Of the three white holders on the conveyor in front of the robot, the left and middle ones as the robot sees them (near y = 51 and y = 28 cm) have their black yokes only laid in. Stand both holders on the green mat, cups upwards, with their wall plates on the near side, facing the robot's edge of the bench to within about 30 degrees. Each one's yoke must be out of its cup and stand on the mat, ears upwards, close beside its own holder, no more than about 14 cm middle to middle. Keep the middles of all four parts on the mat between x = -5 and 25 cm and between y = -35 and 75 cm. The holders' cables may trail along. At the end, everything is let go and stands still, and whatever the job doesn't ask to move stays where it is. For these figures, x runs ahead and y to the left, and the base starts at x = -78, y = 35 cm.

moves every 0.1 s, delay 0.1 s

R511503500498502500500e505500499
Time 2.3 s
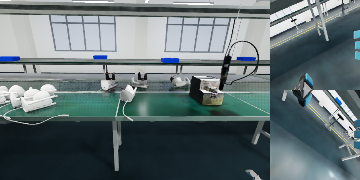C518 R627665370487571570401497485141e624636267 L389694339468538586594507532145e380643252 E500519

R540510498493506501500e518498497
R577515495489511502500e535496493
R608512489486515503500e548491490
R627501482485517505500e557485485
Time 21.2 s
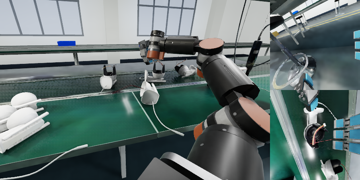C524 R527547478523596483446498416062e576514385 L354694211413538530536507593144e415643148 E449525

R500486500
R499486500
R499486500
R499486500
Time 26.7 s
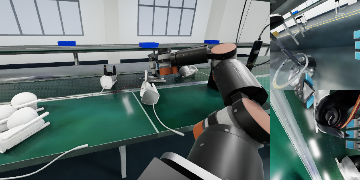C524 R544566473520596480435498424116e591519385 L354694211413538530536507593144e415643148 E449525

R500500500500500500460
R500500500500500500460
R500500500500500500493
R500500500500500500487
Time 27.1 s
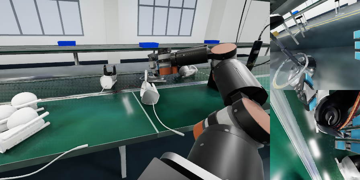C524 R544566473520596480435498424073e591519385 L354694211413538530536507593144e415643148 E449525

hold
hold
hold
hold
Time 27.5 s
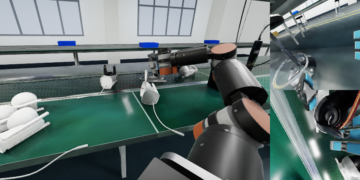C524 R544566473520596480435498424066e591519385 L354694211413538530536507593144e415643148 E449525

hold
R500494500
R500488500
R499485500
R499485500
R499486500
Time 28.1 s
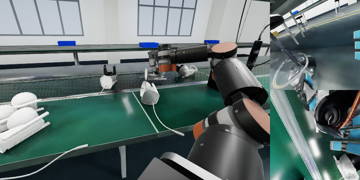C524 R544561473520596480435498424066e590518385 L354694211413538530536507593144e415643148 E449525

R500486500
R500486500
R499489500
R499494500
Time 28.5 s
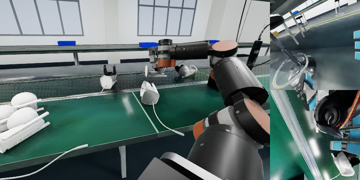C524 R544556473520596480435498424066e589516384 L354694211413538530536507593144e415643148 E449525

hold
hold
hold
R486495490499494501500e502497497
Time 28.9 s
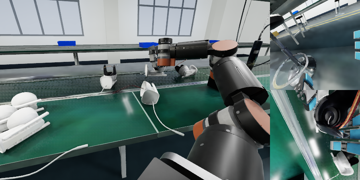C524 R544555473520596480435498424066e589516383 L354694211413538530536507593144e415643148 E449525

R451479463497479503500e505488488
R421460429497464503500e508480478
R416448406500457502500e511477472
R432451405504460500500e512480473
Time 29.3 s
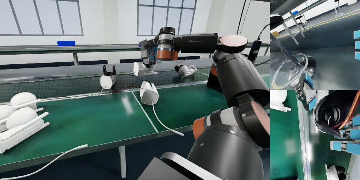C524 R520544451525596485470493405066e592511378 L354694211413538530536507593144e415643148 E449525

R460468433505474500500e509487481
R486487473502490500500e504495492
R499497496
R500500500
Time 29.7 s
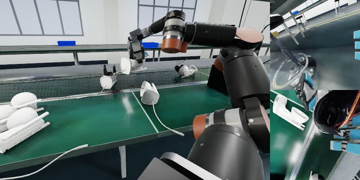C524 R506533429528596498500498400066e595506371 L354694211413538530536507593144e415643148 E449525

hold
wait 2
R494499498501499501500e498500500
R477497493503494502500e493498502
R456496484506488502500e485497504
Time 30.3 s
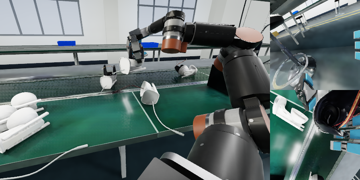C524 R503532428527596500503499400066e594505371 L354694211413538530536507593144e415643148 E449525

R438498471508482503500e478497505
R426505455507476503500e474497506
R423514438505471501500e470498507
R428523422503468499500e468500507
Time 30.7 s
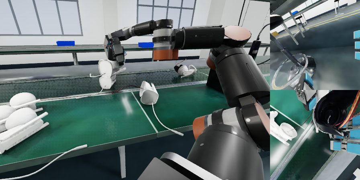C524 R475533412519597517533510406066e584504373 L354694211413538530536507593144e415643148 E449525

R439533411500467497500e467501507
R455540407498468495500e468503507
R472542410497470493500e471504506
R487539422497475493500e476504505
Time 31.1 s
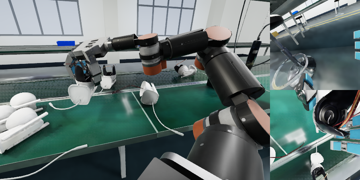C524 R452547373514596523574506433066e571505376 L354694211413538530535507593144e415643148 E449525

R497531442497481494500e482504503
R501519467498489495500e489502502
R500507489500497498500e495501501
R500501497
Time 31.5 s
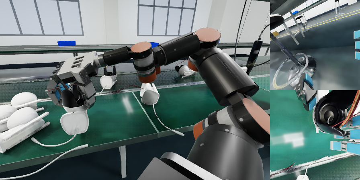C524 R450558352516596524587498452066e565506377 L354694211413538530535507593144e415643148 E449525

hold
hold
hold
R498505500
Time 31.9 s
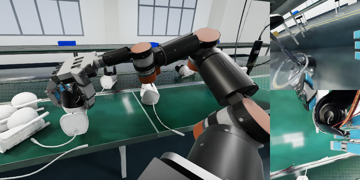C524 R450558352516596524587498452066e564507378 L354694211413538530536507593144e415643148 E449525

R495511501
R496510501
R499510500
R500513500
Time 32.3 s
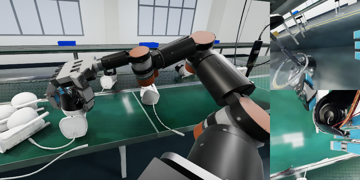C524 R448561352515596524587498452066e562509380 L354694211413538530536507593144e415643148 E449525

R500512500
R500506500499499500540
R500501500499499500540
R500500500500500500522e501495495
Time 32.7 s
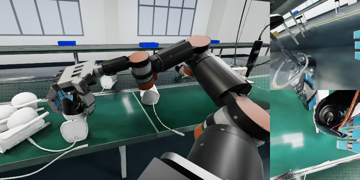C524 R448565352515596523588498452089e561512383 L354694211413538530536507593144e415643148 E449525

R500500500500500500508e501494495
hold
hold
hold
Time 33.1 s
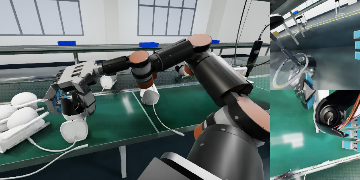C524 R448565352515596523588498452103e561511382 L354694211413538530536507593144e415643148 E449525

hold
R501495499500508500500
R501491498500516500500
R501488496501518500500
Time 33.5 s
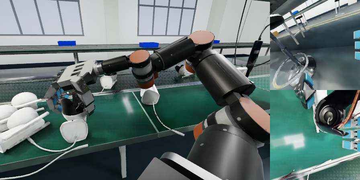C524 R449564352517596521583497444103e561507377 L354694211413538530536507593144e415643148 E449525

R500488496501518500500
R500488496501518500500
R500488496501518500500e493472439
R500488496501518500500e492477435
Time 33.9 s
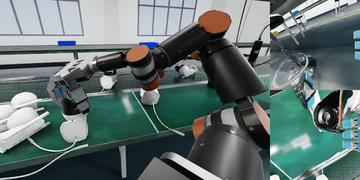C524 R449559351523596515564496423104e558495357 L354694211413538530536507593144e415643148 E449525

R499487497502518500500
R499487496501518500500
R498487495501518500500
R497492495501517501500
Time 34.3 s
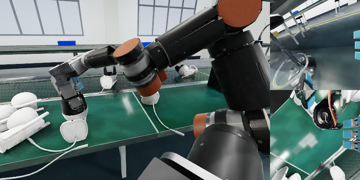C524 R449554350527596509540497408105e554489334 L354694211413538530536507593144e415643148 E449525

R497497496500516501500
R498499497500515501500
R497500496500514501500
R497500497500515500500
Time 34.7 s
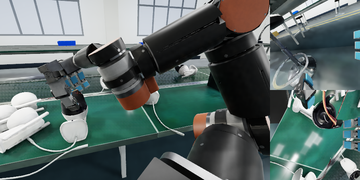C524 R449553349528596502516497401105e545491322 L354694211413538530535507593144e415643148 E449525

R496499497500515500500e473511494
R496499497500515501500e472512498
R496501497500515501500
R497500498500508500500
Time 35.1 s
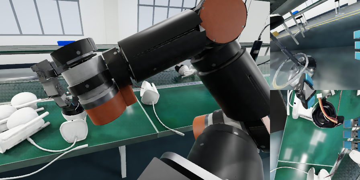C524 R448553348528596495492497400105e535495318 L354694211413538530535507593144e415643148 E449525

R498500498
R498499500
R498498501
R499498500
R499498500
hold
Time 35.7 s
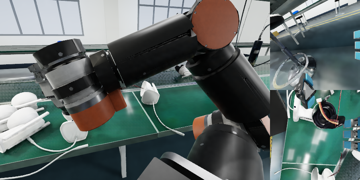C524 R448553348528596494488497401105e531497316 L354694211413538530535507593144e415643148 E449525

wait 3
R496500500
R493500501501500501500
R495500500
R498500500500500500460e497501509
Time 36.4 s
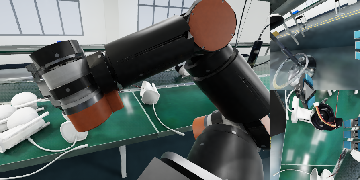C524 R446553348527596495488498401105e530498316 L354694211413538530535507593144e415643148 E449525

R500500500500500500460e498500510
R500502499499500500496
R500501500500500500493
hold
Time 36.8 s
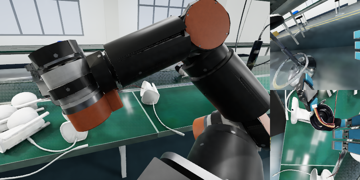C524 R446552348527596495488498401061e529498318 L354694211413538530535507593144e415643148 E449525

hold
hold
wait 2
R500494499
R500488499
